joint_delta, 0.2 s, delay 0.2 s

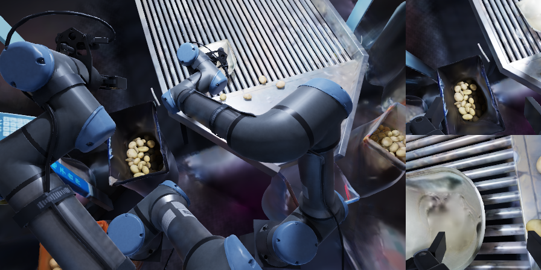R joints -48 -122 -91 -54 58 116, 679 -15 98, 38 -37 -85, -91 -29 -28, 87. L joints -45 -53 -110 -84 70 39, 376 306 437, 50 1 -87, 1 -100 -1, 88. Camera -17 18 1014, 40 2 -92, 4 -100 0

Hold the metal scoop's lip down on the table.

R474446501566501475500
